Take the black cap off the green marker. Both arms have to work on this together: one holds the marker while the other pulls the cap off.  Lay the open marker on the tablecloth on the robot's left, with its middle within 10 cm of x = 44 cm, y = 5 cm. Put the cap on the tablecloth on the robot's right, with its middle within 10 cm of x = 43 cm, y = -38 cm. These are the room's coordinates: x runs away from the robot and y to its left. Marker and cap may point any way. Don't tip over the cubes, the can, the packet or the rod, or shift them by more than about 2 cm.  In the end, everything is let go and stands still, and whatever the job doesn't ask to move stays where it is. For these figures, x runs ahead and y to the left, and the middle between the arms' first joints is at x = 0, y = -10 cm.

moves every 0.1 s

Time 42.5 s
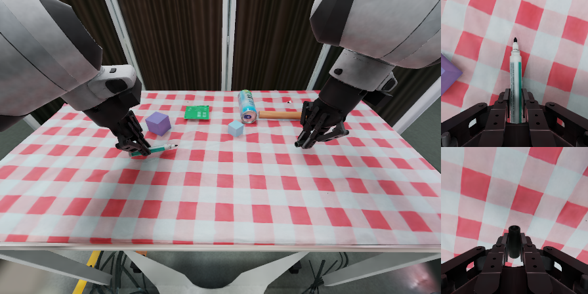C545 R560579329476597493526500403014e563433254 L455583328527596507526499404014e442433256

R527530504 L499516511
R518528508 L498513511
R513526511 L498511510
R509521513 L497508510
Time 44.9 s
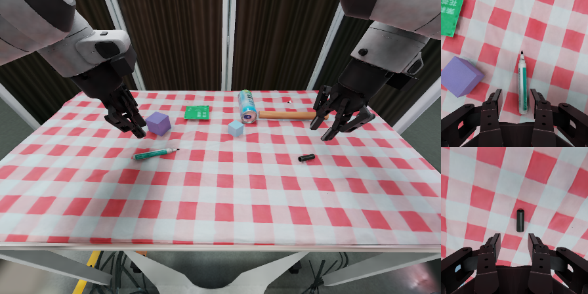C545 R566570331477597493526500404036e564430249 L454569332526596508525501403036e438429245

R499494498 L501494491
R499496500 L500496495
L500498498
hold
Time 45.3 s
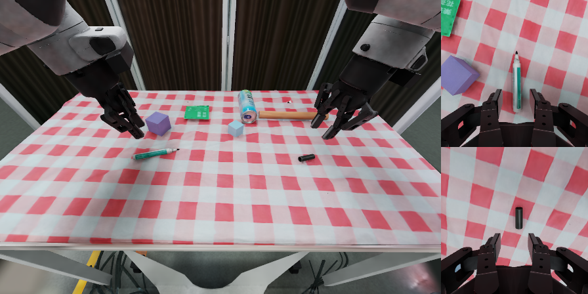C545 R566568330477597493526500403036e564430247 L455568330526596507526500403036e437428242

R501502501 L500501502
R501502501 L500502502
R501502501 L500502502
R500502501 L500502502
R500502501 L500502502
R500502501 L500502502
R500502501 L500502502
R500502501 L500502502
R500502501 L500502502
R500502501 L500502502
R500501501 L500501503
R500501502 L500501503
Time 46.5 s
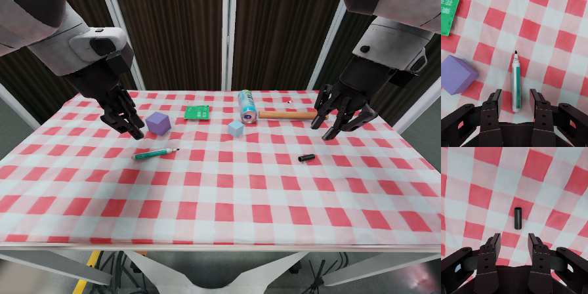C545 R566569330477597493526499403036e564430247 L455568330526596507526500404036e437428242

R500500502 L500500503
R500500502 L500500502
R500500502
R500500502
